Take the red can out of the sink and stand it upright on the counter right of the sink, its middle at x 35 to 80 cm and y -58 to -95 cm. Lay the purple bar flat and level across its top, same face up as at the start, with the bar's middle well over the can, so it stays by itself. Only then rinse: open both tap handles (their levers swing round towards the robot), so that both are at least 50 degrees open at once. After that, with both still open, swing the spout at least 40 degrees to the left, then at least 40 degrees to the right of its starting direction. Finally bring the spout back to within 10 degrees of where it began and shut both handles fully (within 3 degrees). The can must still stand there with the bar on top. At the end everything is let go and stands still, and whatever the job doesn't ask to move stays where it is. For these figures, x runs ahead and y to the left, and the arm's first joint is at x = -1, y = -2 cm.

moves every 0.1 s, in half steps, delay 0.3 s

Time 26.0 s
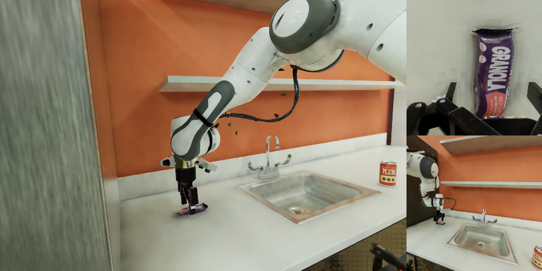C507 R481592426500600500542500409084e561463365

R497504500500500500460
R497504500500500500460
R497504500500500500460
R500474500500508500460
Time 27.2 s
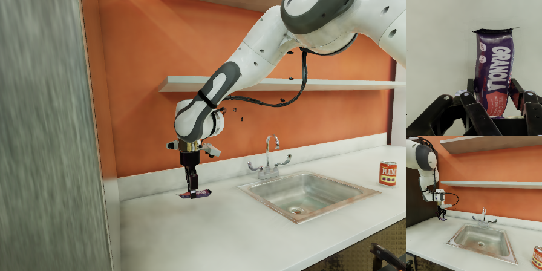C507 R488576431499600502521502402044e567453360

R685474503496540502490
R677480506497540503490
R673482511499542504490
R670482516501542506490
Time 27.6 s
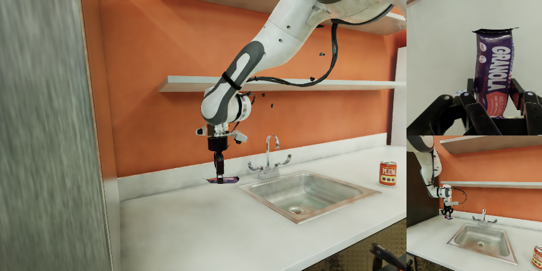C507 R516567435501600500497501400044e579442354

R667480516501540506490
R666480518502540504490
R663478521502540504490
R662480522502540504490
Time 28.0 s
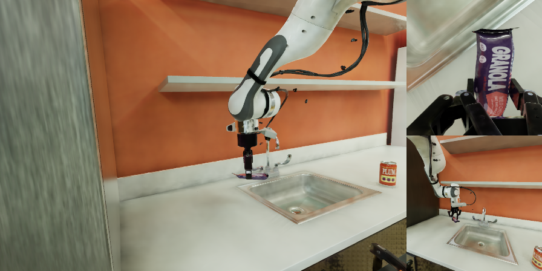C507 R545566439502600499476500403044e588436350

R661480527502540507490
R660482528502538507490
R660482531503538505490
R661482532503536505490
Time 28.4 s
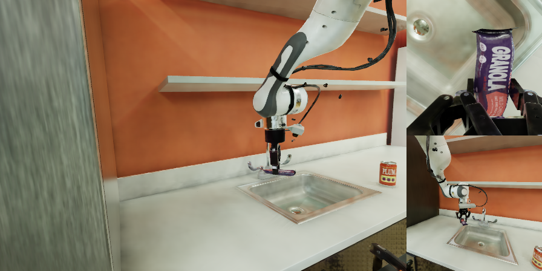C507 R573564442502600499455500411044e595433347

R660482534503536505490
R661482539503536505490
R660480547502536504490
R662484551501536506490
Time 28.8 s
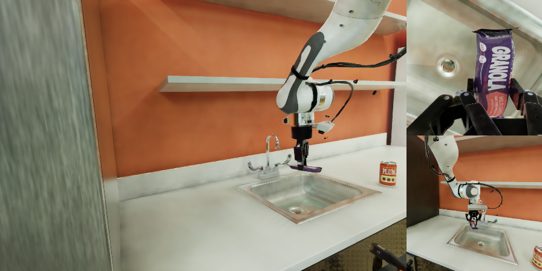C507 R604562446502600499434501425044e602433346

R662490553498536506490
R664494555498536506490
R664496557498536506490
R666498559498536506490
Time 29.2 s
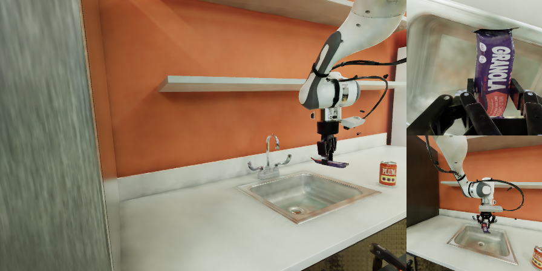C507 R627559448502600501421503439044e607433347

R667498560498536506490
R666498562496536505490
R666498564496536505490
R640502562498532506490
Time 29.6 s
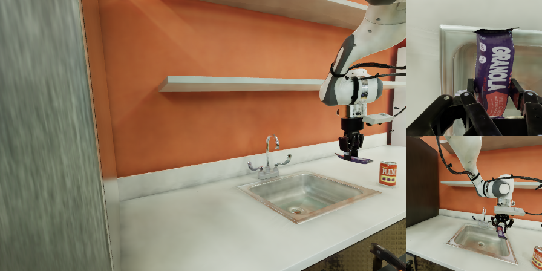C507 R654558452502600502410502456044e614437353

R615504559498526506490
R565506550498516506490
R529506544498508506490
R504506537
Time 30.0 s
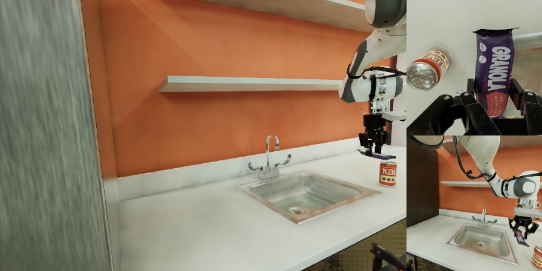C507 R679556456502600501404502474044e621444360

R493502531
R493502525
R491500524
R495500522
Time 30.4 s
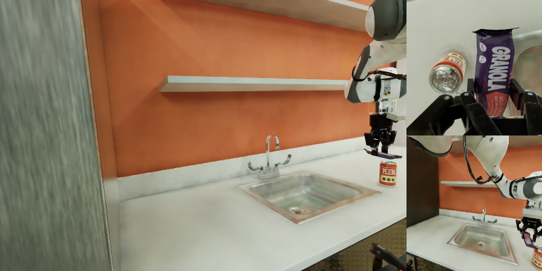C507 R686557459501600500402502479044e625449364

R498498519
R498498512
R501498506
hold
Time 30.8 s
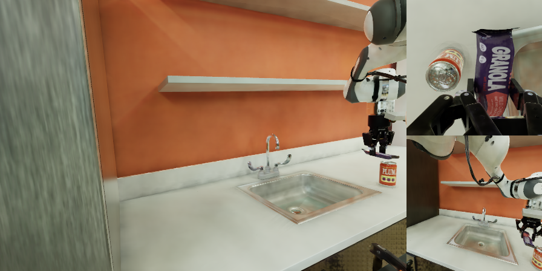C507 R685557461499600500402499480044e626451365

R501498496
R501498496
R501498496
R501498496
